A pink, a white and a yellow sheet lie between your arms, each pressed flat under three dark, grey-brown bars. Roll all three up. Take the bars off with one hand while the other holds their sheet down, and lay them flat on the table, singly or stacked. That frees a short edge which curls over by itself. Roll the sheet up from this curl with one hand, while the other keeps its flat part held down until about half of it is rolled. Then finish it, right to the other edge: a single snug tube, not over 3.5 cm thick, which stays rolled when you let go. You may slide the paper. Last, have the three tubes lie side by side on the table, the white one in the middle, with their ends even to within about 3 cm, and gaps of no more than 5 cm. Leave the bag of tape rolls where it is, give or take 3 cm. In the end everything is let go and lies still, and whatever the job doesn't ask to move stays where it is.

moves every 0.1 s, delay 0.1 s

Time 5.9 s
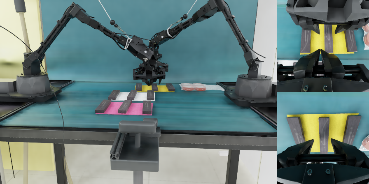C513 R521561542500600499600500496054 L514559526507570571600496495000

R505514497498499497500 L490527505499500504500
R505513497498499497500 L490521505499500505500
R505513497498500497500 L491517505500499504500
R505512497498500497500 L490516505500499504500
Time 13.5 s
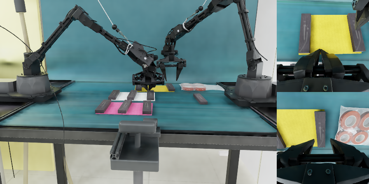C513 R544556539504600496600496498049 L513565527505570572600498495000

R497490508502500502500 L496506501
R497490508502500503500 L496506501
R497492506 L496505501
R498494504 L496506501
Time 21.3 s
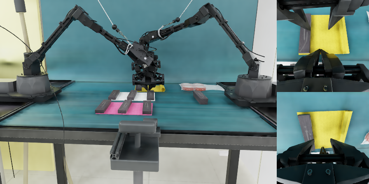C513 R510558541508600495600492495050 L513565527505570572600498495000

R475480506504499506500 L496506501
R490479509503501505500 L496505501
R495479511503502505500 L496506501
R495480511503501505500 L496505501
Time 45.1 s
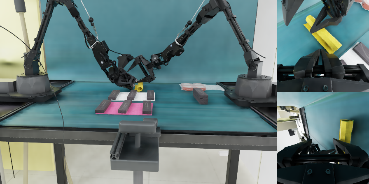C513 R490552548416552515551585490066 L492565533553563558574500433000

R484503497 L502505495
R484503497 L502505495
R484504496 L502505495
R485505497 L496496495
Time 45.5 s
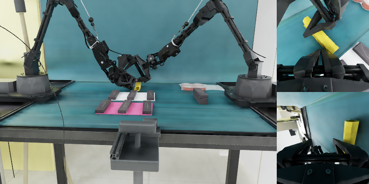C513 R485552548416551515550586490066 L492565533553563558574500433000

R485504497 L489487496
R484503497 L484478496
R484503497 L484471497
R488491496 L491476499
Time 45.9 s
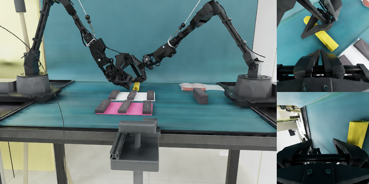C513 R479552548416552515551585491066 L488563532551565556573500432000

R493479497 L498485500
R496467500 L501492500
R495456502 L503492500
R495457504504500504500 L503492500
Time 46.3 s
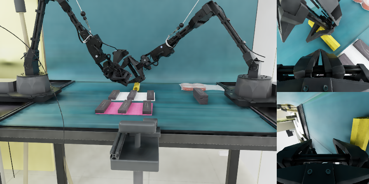C513 R477552546418556512555583487066 L486560532551565556574500432000

R496462506504500505500 L503493500
R497470506503500504500 L503494500
R497470507503501504500 L502496500
R497471507503501505500 L502497500
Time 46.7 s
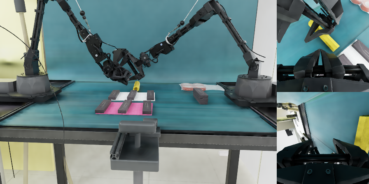C513 R477549545418556512555583488066 L486558532552564556574499432000

R498471507503501505500 L501498500
R498477506502501504500
R500486506
R501494504
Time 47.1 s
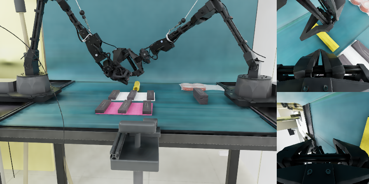C513 R476543546416553513552585490066 L486558532553564556573499432000

R501499502
hold
hold
hold
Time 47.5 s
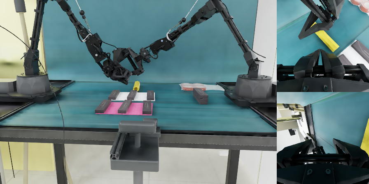C513 R476542547416553514552585490066 L486558532553564556573499432000

hold
R518505483505506493488 L494492492499497501514
R535511466509511487488 L488483483498494502509
R545515450513513482479 L480486467494487504522
R547519441514511480485 L472495455490481506516
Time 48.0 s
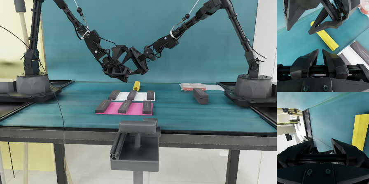C513 R485543540425559529559580492050 L483553528547566559578500438015

R546522440516509477476 L479501466492485505510
R546524442517508476483 L491501483495493502500
R541527442517508474474 L499500497498497500500
R535528441518507473482
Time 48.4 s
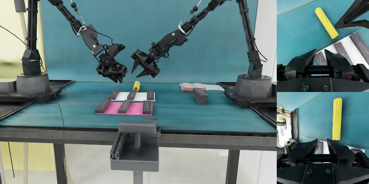C513 R497546522442567546575566499023 L477553519537572559585500447025

R526526443516507472487 L503500501
R519526445514508470495 L502500500
R510524450511509469494
R505522451510509468500
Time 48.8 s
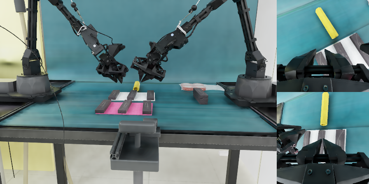C513 R503551501473571564594535501000 L477553519536572559585500448025

R500520452507510468500 L500500489494493502514
R497519452505510468500 L498501477487486505514
R499516469503507479500 L502501472481483507519
R502514485502504489500 L508502469478484508512
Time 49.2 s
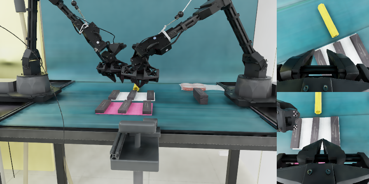C513 R501553487501572569600505494000 L477552516528578556590498457040

R503511497502502496500 L514503474476485508509
R503511501502501497500 L519504477475485507500
R503511501502500497500 L523504482474486506500
R503511502502500497500 L526503484473488506500
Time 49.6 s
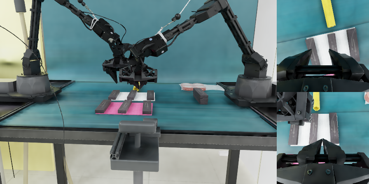C513 R501554485505572569600501492000 L483552507512593535596498474051

R503507502 L528503484473490506500
R502504502 L530503484472490505500
R501502500 L520502488482494503500
R501502501 L510501494491496501500
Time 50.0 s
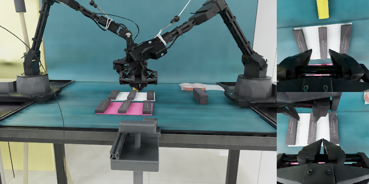C513 R501556485507571570600499492000 L492553502501600504599500487051

R501502500 L503501496497499500500
L502501497
L501501497
L501501497
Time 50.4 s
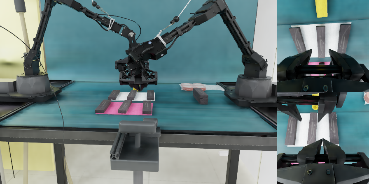C513 R501556485507571570600499492000 L493553502501600502599500488051

L501500498
hold
hold
R502511500 L501510498
R503521500 L501519496
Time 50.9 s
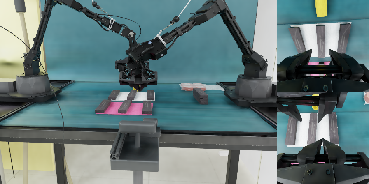C513 R502556485507571570600499492000 L493553502501600501599499488051

R503524500 L500527494
R502521500 L497529493
R501518500 L495526494
R501518500 L494522496
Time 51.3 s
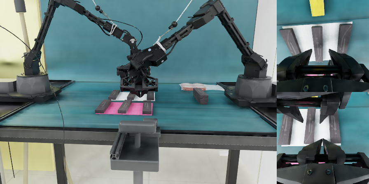C513 R502564485507571570600499491000 L495561500502600501599498487051

R501512500 L494514498
R502507501 L493509498
R502507500 L493505498
R503507500 L493505498
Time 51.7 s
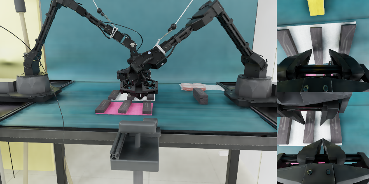C513 R502565485506571571600499492000 L495564500503600501599498487051

R503507500 L494504498
R502507500 L494504498
R502507499 L495503499
R502507499 L497502499
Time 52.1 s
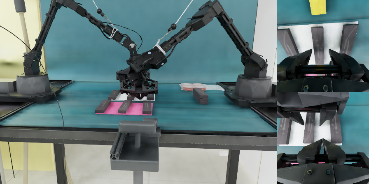C513 R502565485506570571600499492000 L494565500502600501599499487051

R502507499 L498501499
R503507500
R503507500
R503507500
R502507499
R502508499 L500500501500499500493
R502508499 L500500501500499500493
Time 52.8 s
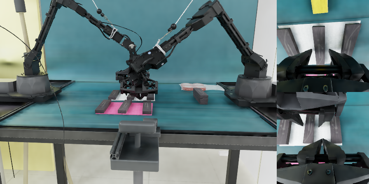C513 R502565485506570571600500492000 L493565500501600501599499488049

R503508500 L500499501500499500466
R503508500 L500499501500500500470
R503508500 L500483506500500500482
R502508499 L501468510500500500487
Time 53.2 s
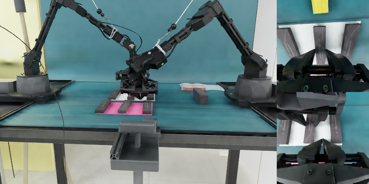C513 R502565485506570571600500492000 L493565500500600501599500488030

R502508499 L496462522500500498487
R503508500 L492462534500499496487
R503508500 L479473548500498496490
R503508499 L465485555500497498490
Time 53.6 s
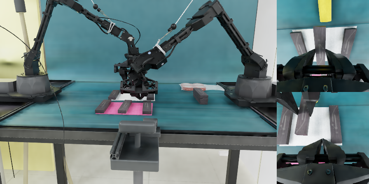C513 R502565485506570571600500492000 L488556509499600501599501487030

R502508499 L459492559500497499490
R502508499 L459493559501497498490
R503508500 L459493559501497498490
R503508500 L459493558501498498490
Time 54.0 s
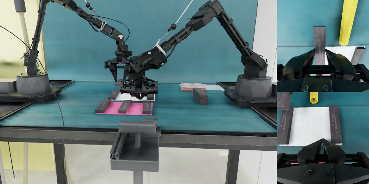C513 R502565485506570571600500492000 L476555527499600501599501490030

R503508499 L468502546
R503508499 L476510534
R503508499 L489519517
R503508499 L497528507
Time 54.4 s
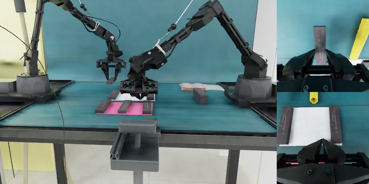C513 R502565485506570571600500492000 L464558543500600502600500492030

R503508500 L500526502
R503508500 L500519500
R503508499 L500509501
R503508499 L500505501
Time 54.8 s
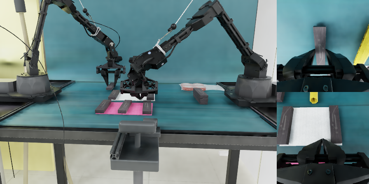C513 R502565485506570571600500492000 L464565543500600502600500492030

R503508499 L500502500
R503508500
R503508499
R503508499
R503508499
R503508500
R503508499
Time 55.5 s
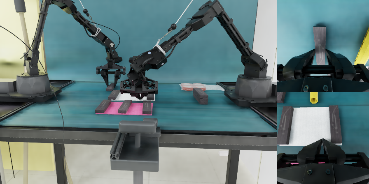C513 R502565485506570571600500492000 L465565543500600502600500492030

R503508500
R503508499
R503508499
R503508499
R503508500
R503508500 L500500500500499500517
R503508499 L500499500500499500517
R503508499 L499484500500499500513
R503508499 L500470500
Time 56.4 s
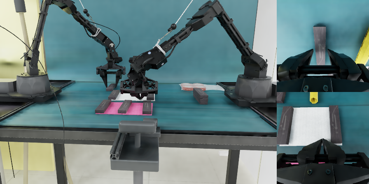C513 R502565485506570571600500492000 L464565543500600501600500492044

R503508500 L505466485
R503508500 L512469471501499498500
R503508499 L516479452501500499505
R503508499 L516486440500501500505
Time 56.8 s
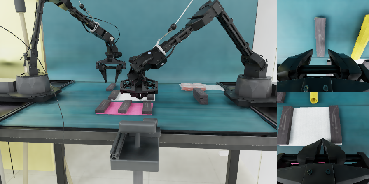C513 R502565485506570571600500492000 L465557537499600501600501493046

R503508499 L515491435500501500505
R503508500 L514492436
R503508500 L513493436500501498500
R503508499 L513492437
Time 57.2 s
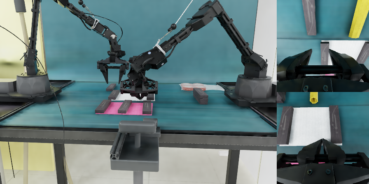C513 R502565485506570571600500492000 L470555515499600501600501493051

R503508499 L508494458
R503508499 L504496481
R503508500 L501496498
R503508500 L500496502
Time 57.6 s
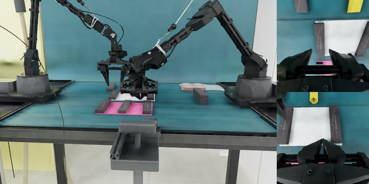C513 R502565485506570571600500492000 L473554501500600500600500491051

R503508500 L500496502
R503508499 L500496502
R503508499 L500497501
R503508499
R503508500
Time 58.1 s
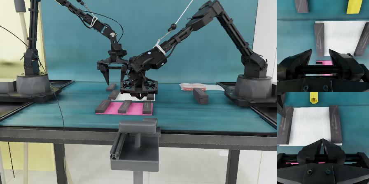C513 R502565485506570571600500492000 L473553502501600501600499492051

R503508500
R503508499
R503508499
R503508499
R503508499 L499510500
R503508500 L499520500
R503508500 L498527499
R503508499 L497532499501499501500
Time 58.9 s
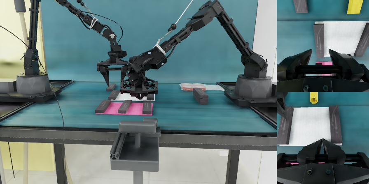C513 R502565485506570571600500492000 L473557502502600501600498492051

R503508499 L498528499
R503508499 L498524499
R503508500 L498515499
R503508500 L498510498
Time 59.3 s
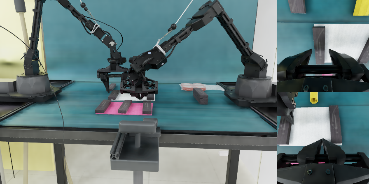C513 R502565485506570571600500492000 L473564502503600502600498494051

R503508499 L498507498
R503508499 L498506498
R503508499 L498505498500501502491
R503508500 L498505498500501502491
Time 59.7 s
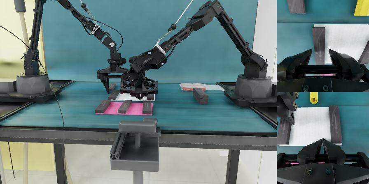C513 R502565485506570571600500492000 L473564502502600502600498494050

R503508500 L498504498500501502467
R503508499 L499501498500501501472
R503508499 L500485500500500500484
R503508499 L500469502500500500484
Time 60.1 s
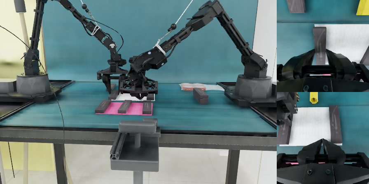C513 R502565485506570571600500492000 L472565502500600502600500493032

R503508500 L501463516500500499484
R503508500 L502465530500500497490
R503508500 L497477551500500497490
R503508499 L495485564500499497490
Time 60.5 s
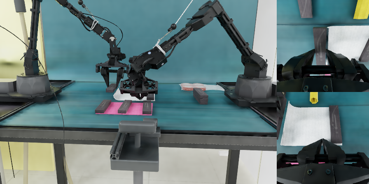C513 R502565485506570571600500492000 L470557507498600501600502491032

R503508499 L493489571500498497490
R503508499 L492491572501499497490
R503508500 L492496567
R503508500 L492500562
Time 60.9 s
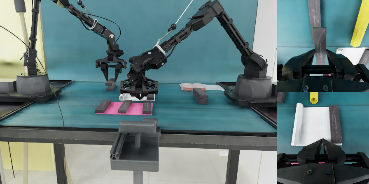C513 R502565485506570571600500492000 L466555530499600501600501491032

R503508499 L497510542
R503508499 L500518524
R503508499 L504517511
R503508500 L505512506
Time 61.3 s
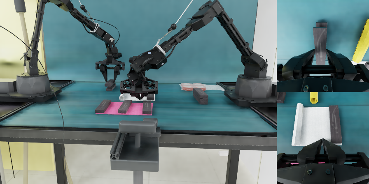C513 R502565485506570571600500492000 L464560542499600501600501492032

R503508500 L502506504
R503508499 L501502503
R503508499 L500500502
R503508499 L500500502
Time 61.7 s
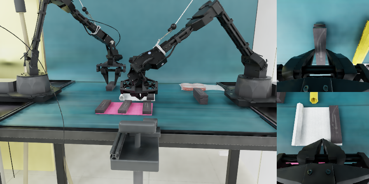C513 R502565485506570571600500492000 L465562543500600502600500492032

R503508500 L500500502
R503508500 L500500502
R503508499
R503508499
R503508499
R503508500
R503508500
R503508500
R503508499
R503508499 L499500501500500500515
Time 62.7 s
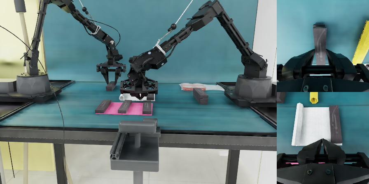C513 R502565485506570571600500492000 L465562543500600502600500491032

R503508499 L499499501500500500515
R503508500 L500484500500500500512
R503508500 L502470498
R503508499 L519468486500501499500
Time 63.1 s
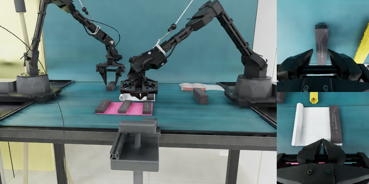C513 R502565485506570571600500492000 L464561543498600501600502492045

R503508499 L536473475500502499500
R503508499 L549483462500504499500
R503508500 L554490455500505500500
R503508500 L554494454500503500505
